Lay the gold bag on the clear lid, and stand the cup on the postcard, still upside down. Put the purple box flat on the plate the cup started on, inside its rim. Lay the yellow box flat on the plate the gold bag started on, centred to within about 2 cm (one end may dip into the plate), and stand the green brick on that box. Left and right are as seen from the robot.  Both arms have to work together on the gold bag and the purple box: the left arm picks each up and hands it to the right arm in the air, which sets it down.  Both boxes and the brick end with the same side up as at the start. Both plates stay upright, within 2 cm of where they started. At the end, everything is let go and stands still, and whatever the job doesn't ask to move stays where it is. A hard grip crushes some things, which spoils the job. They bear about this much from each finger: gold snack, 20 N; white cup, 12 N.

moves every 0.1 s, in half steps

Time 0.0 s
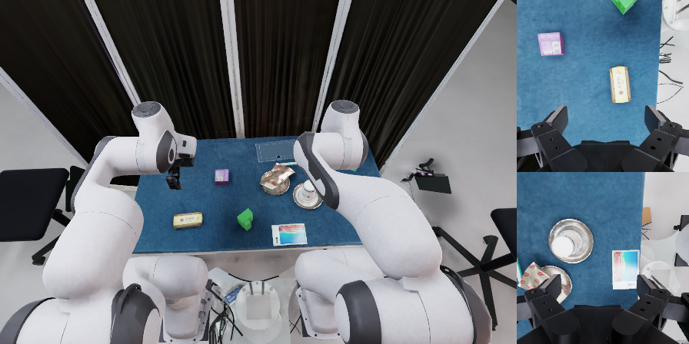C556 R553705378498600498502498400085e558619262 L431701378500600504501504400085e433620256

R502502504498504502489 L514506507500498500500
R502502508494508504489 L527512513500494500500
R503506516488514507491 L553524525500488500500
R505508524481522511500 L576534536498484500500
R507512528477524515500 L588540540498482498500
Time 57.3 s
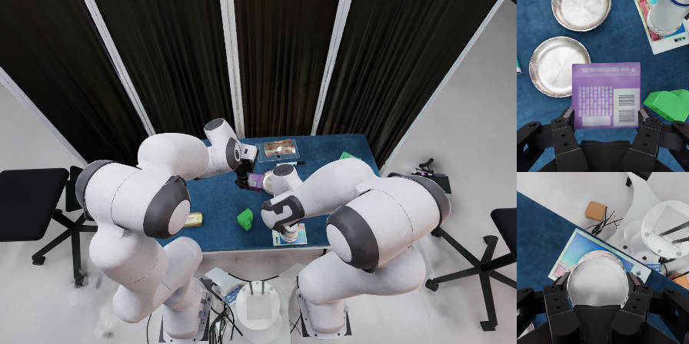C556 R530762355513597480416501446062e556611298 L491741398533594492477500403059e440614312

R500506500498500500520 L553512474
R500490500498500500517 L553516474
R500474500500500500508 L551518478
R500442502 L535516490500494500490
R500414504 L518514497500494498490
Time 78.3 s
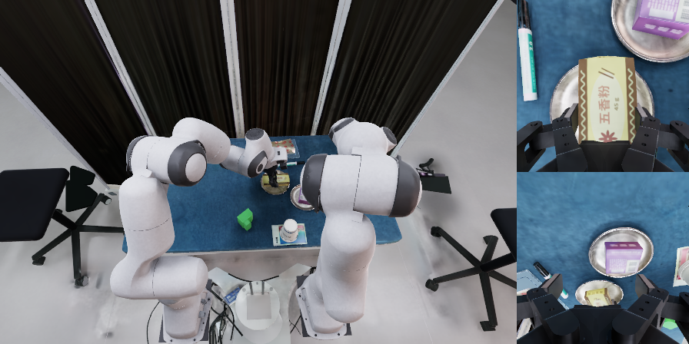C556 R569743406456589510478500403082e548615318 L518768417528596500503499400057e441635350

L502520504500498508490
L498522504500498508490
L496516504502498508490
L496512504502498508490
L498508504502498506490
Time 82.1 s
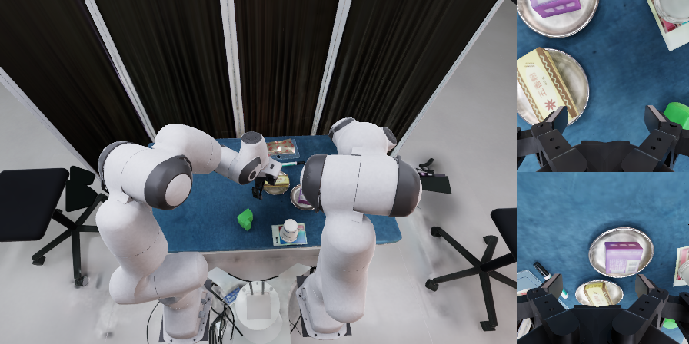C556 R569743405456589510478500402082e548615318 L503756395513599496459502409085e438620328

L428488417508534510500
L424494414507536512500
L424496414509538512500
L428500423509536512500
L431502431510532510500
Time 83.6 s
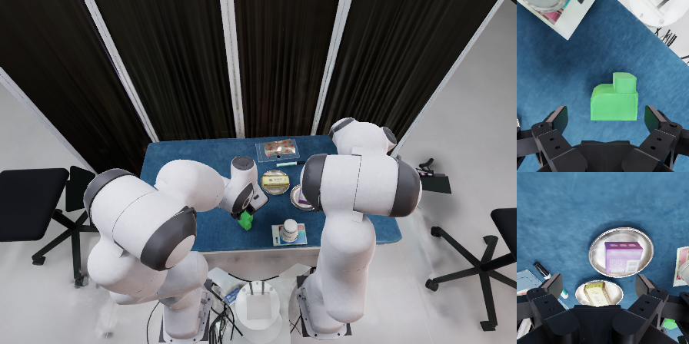C556 R569743405456589510478500402082e548615318 L486757371500600496426497432085e446613301

L478500489508506500500
L480498493508504498500
L482498495508502498500
L482498497508502498500
L482500497508502498500
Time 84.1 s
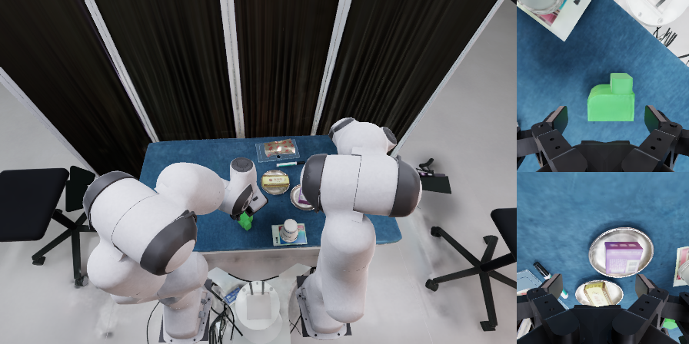C556 R569743405456589510478500402082e548615318 L486757370500600498425499434085e446613299

L484500497506502500500
L488498497
L494498498
hold
hold
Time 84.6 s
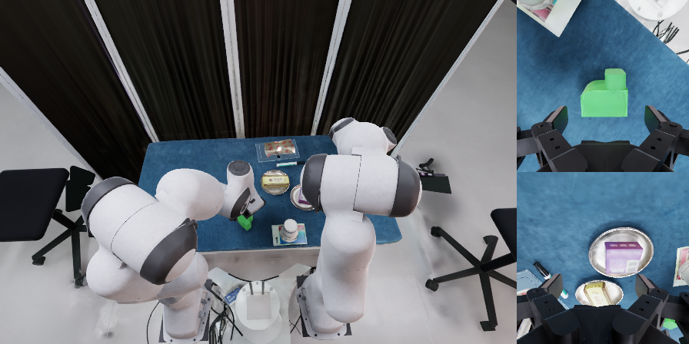C556 R569743405456589510478500403082e548615318 L483757370500600500425500434085e447613296

hold
L504502500
L504502500
L504502500
L504502500
L504502500
L504502500
L504502500
L504502500
L504502500
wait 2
L502500504
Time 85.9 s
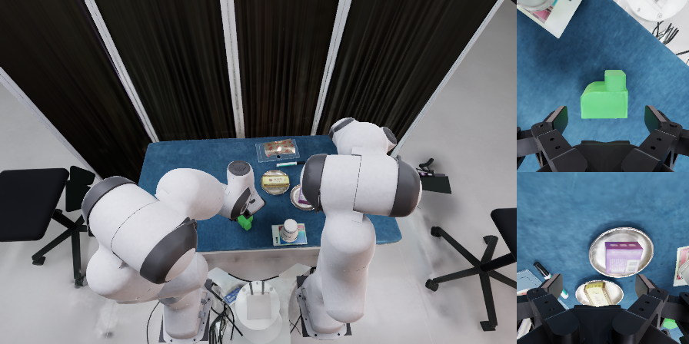C556 R569743406456589510478500403082e548615318 L484757369500600500425500434085e447613296

hold
hold
hold
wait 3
L498518506
L498536510
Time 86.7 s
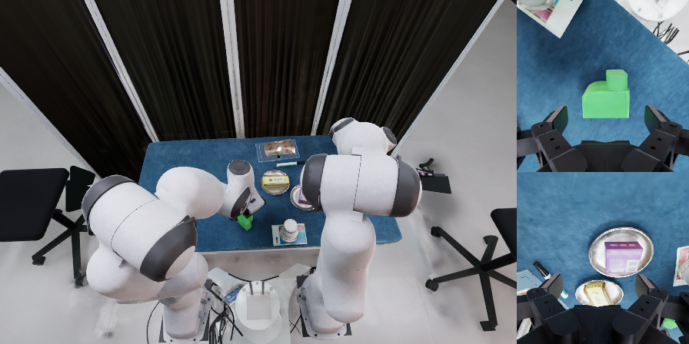C556 R569743406456589510478500403082e548615318 L483757370499600500424500435085e446613299

L500558510
L506576504
L510568496496496494500
L516554491496496492500
L514532493496496492500
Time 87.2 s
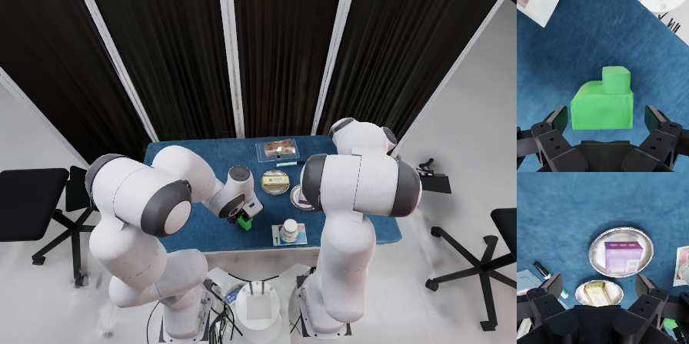C556 R569743406456589510478500403082e548615318 L482768371499600500424499435085e441615315

L512514499
L510502502
L506498504
L504498502
hold
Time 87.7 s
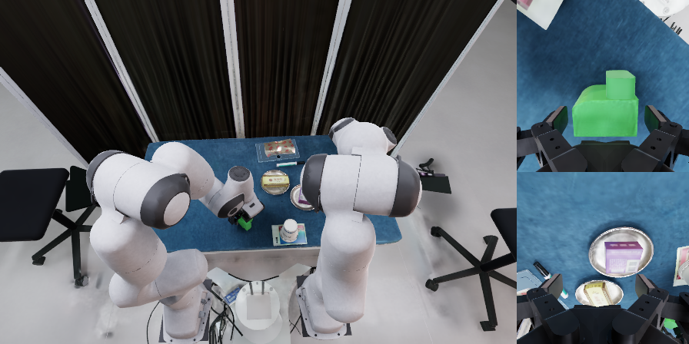C556 R569743406456589510478500403082e548615318 L483769371500600499425499434085e439616318

L502498500502498500460
L502500498502500500460
L500500498502500500463
L500500498500500500472
L498500496500500500481
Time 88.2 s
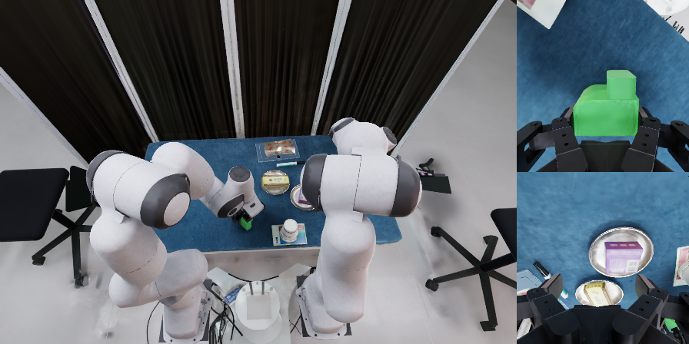C556 R569743406456589510478500403082e548615318 L484769371500600500425500434057e440616318

L498500496500500500488
L498500496500500500488
L498500496500500500488
L498500496
L498500496
L498500496
L498500496
L498486496
L498472496
L507446512500510502490
L512424535504518504490
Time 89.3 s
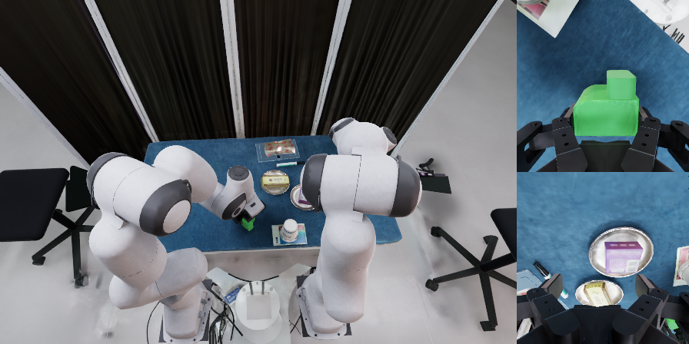C556 R569743406456589510478500403082e548615318 L485766370503600498425501434057e441615315

L523420559504528506490
L538424576504534506490
L552434583502536504490
L560450585498536504490
L562462587496538502490
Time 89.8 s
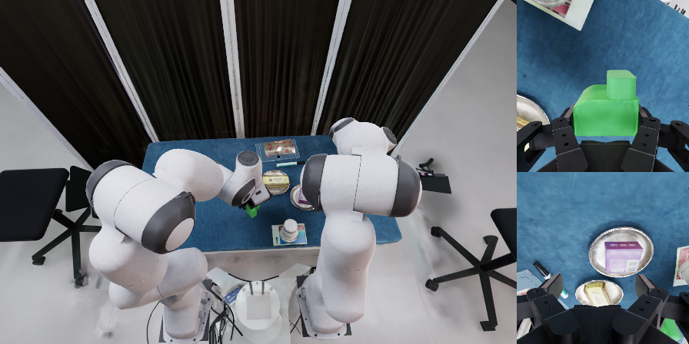C556 R569743406456589510478500403082e548615318 L492755381499600503414501449057e443614309

L566472591494536500490
L549484572492526498490
L546492576490524500490
L548496578490528500490
L558494589492534502490
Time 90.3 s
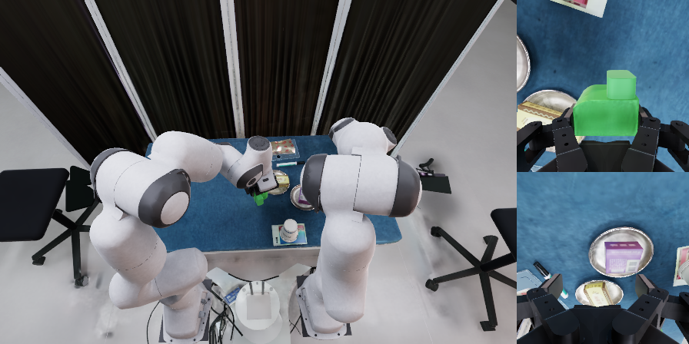C556 R569743406456589510478500403082e548615318 L500751393500600503407501464057e439617321

L549496572492526502490
L550502576494528502490
L550508580494530502490
L554508591494534504490
L542510576494526504490
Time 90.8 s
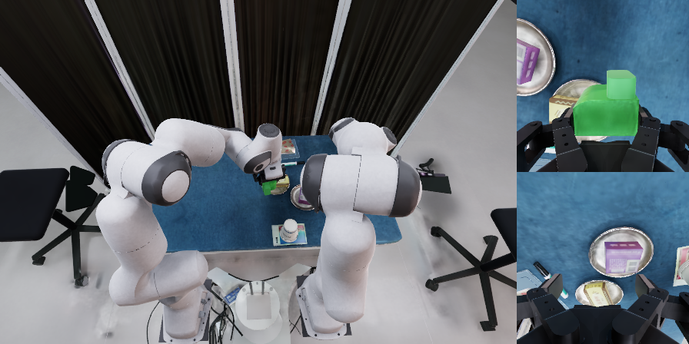C556 R569743406456589510478500403082e548615318 L510749404502600502402502480057e437623334

L539520574494524504490
L533528570496524506490
L529532567496524506490
L527530563496520506490
L516526551498514506490
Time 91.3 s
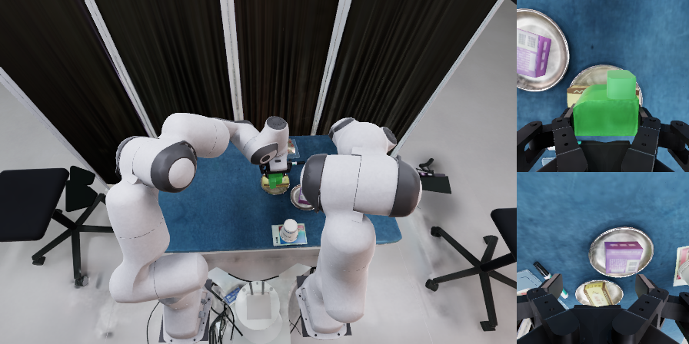C556 R569743406456589510478500403082e548615318 L517751412503600501400503492057e438629344

L508530542498512506490
L500532534498510508490
L497532530498508508490
L497532530500508508490
L495532530500508508490
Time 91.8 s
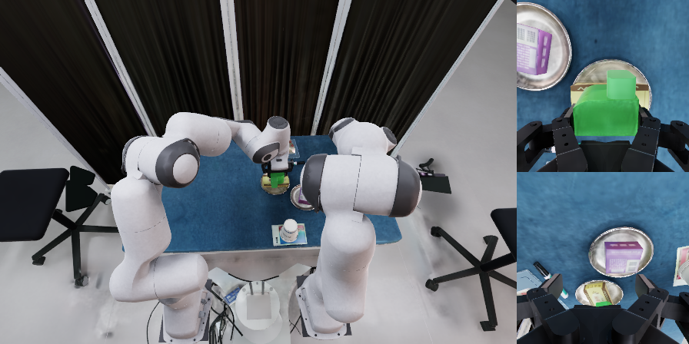C556 R569743406456589510478500403082e548615318 L519755415504600500400503495057e439633348

L495526528500506508490
L493528526500506508490
L491528522500504508490
L491524522500504508490
L491520522502504508490
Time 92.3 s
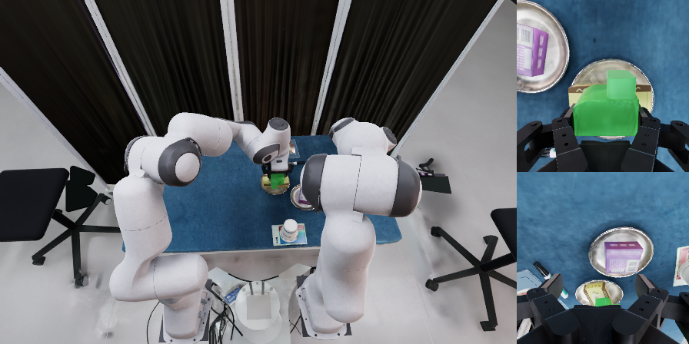C556 R569743406456589510478500403082e548615318 L519757415503600499400503496057e439635349

L491516524502504508490
L493514524502504508490
L493514524502504506490
L491514524502502506490
L493512520500502506490
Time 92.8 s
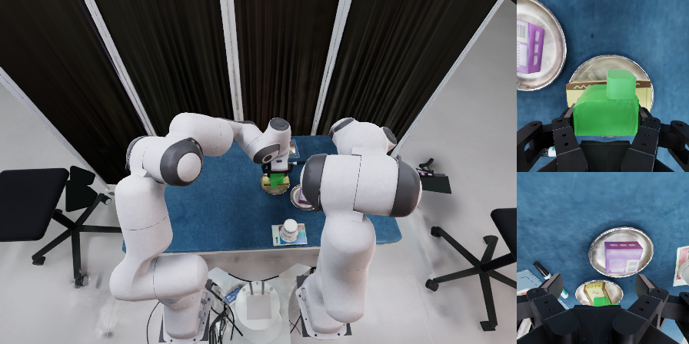C556 R569743406456589510478500403082e548615318 L518758417502600500400502497057e440635350

L495510512
L498506506
hold
hold
hold
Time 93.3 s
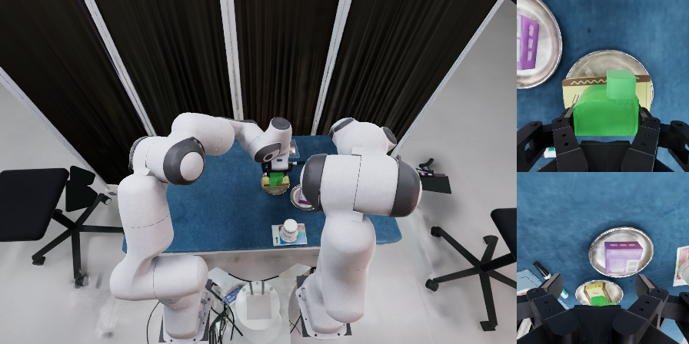C556 R569743406456589510478500403082e548615318 L518760418500600500400500497057e441637351

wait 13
L498500498
L500504500
L500504500500500500523
L500506500500500500523
L500494500500500500522
L500482500500500500514
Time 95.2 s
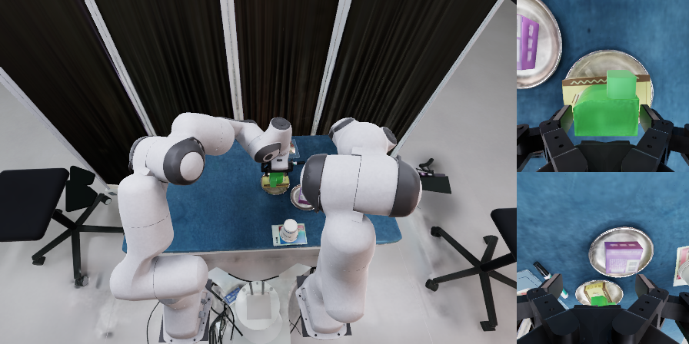C556 R569743406456589510478500403082e548615318 L518760418500600500400500497077e440636351

L496452500500500500505
L492422498
L474398491
L459384482
L437392473
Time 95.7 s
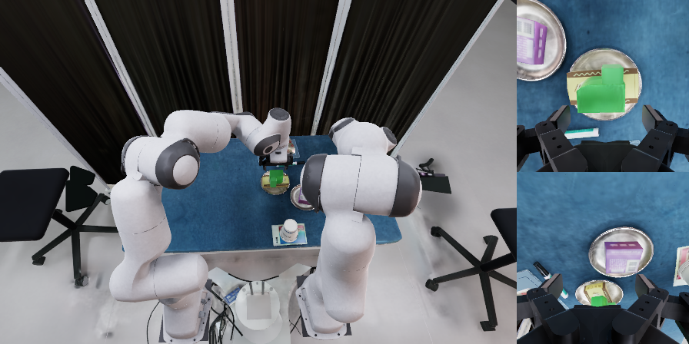C556 R569743406456589510478500403082e548615318 L516749419500600500400500498080e439632346

L422406464
L428432465
L440454465
L465474472
L485486477
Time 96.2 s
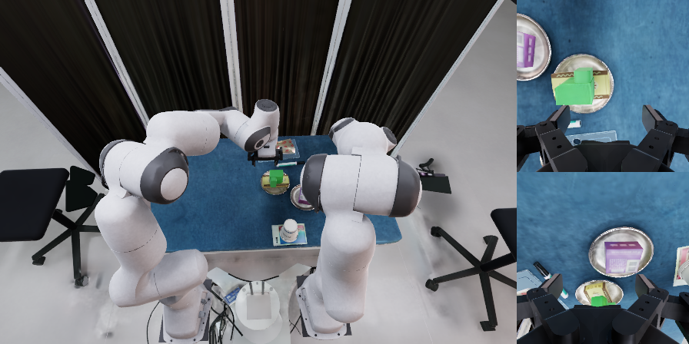C556 R569743406456589510478500403082e548615318 L504736416499600500400499498080e436622333

L499494482
L505496486
L504496490
L504494492
L504494494
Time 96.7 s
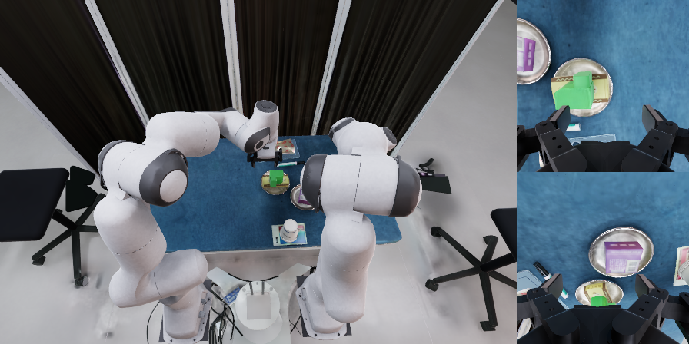C556 R569743406456589510478500403082e548615318 L504736414499600500400499498080e436621332

L502494496
L500496498
hold
hold
hold
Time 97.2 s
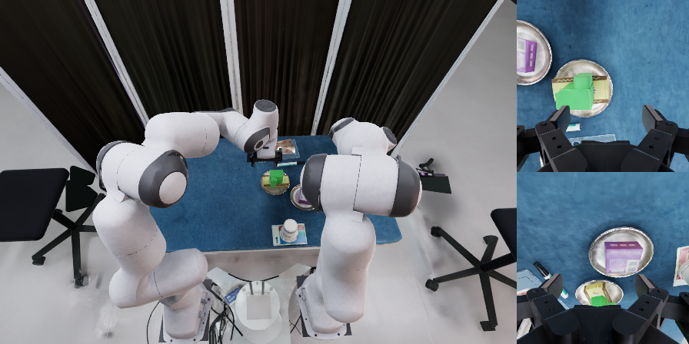C556 R569743406456589510478500403082e548615318 L504735414499600499400499497080e436621331

hold
L504502502
L504502502
L502502502
hold
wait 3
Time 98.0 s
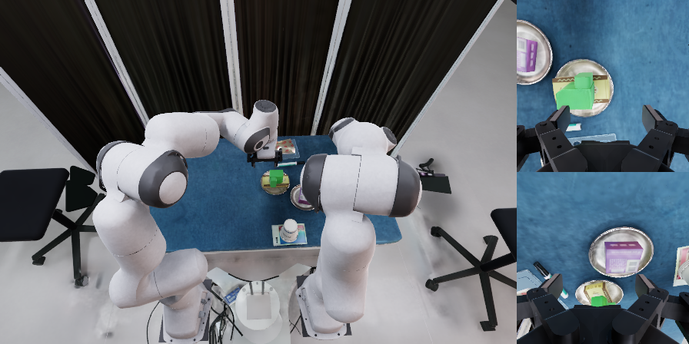C556 R569743406456589510478500403082e548615318 L504735414500600500400500497080e436621331

hold
hold
hold
hold
hold
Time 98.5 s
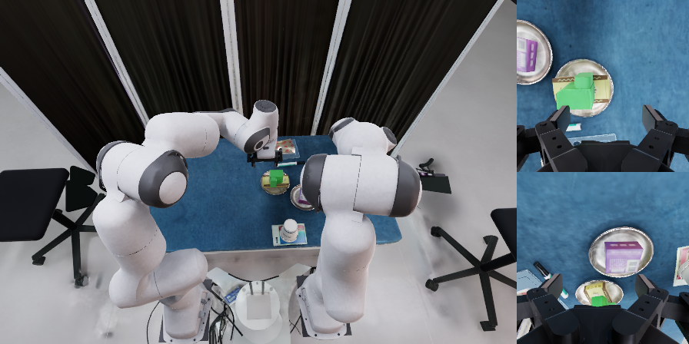C556 R569743406456589510478500403082e548615318 L504735414500600500400500497080e436621331

hold
hold
hold
hold
hold
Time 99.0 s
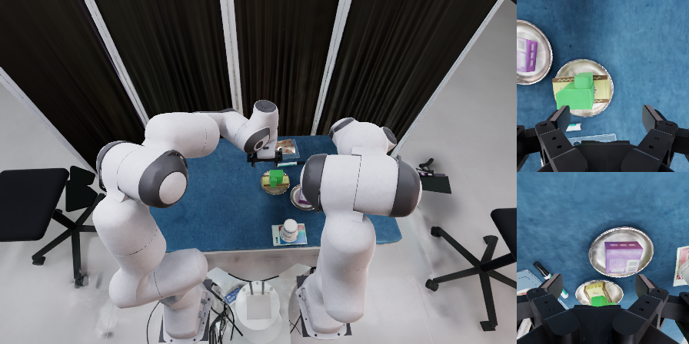C556 R569743406456589510478500403082e548615318 L504735414500600500400500497080e436621331

done
